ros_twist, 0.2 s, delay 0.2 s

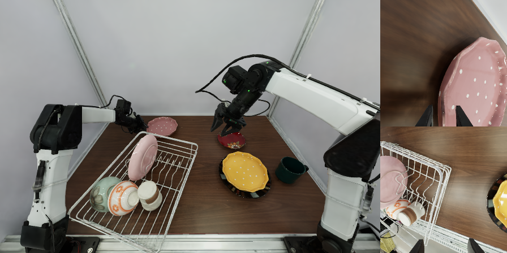R 306 -100 238, -1 47 -88, -3 -88 -47, 43. L 569 280 36, 53 -41 -74, 28 -74 61, 23. Camera -87 6 582, 77 0 -63, 0 -100 0

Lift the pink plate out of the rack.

right_twist: {linear: {x: 0.000, y: 0.000, z: 0.000}, angular: {x: 0.00, y: 0.00, z: 0.00}}
right_gripper: {position: 0.044}
left_twist: {linear: {x: -0.023, y: 0.018, z: 0.039}, angular: {x: 0.00, y: 0.00, z: 0.00}}
left_gripper: {position: 0.024}
